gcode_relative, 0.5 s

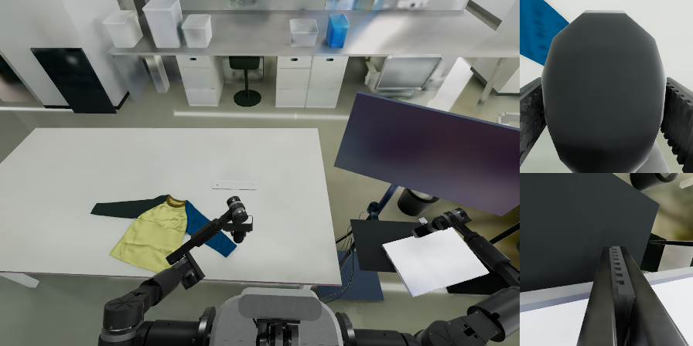R 558 -768 163, 35 -32 -88, 26 -87 42, 0. L 496 168 185, 0 0 -100, 1 -100 0, 60. Camera -71 23 1336, 64 4 -77, 4 -100 -1

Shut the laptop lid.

T1 G91 G1 X-7.7 Y2.0 Z1.9 A0.0 B0.0 C0.0 S0.2
T2 G91 G1 X0.0 Y0.0 Z0.0 A0.0 B0.0 C0.0 S54.5
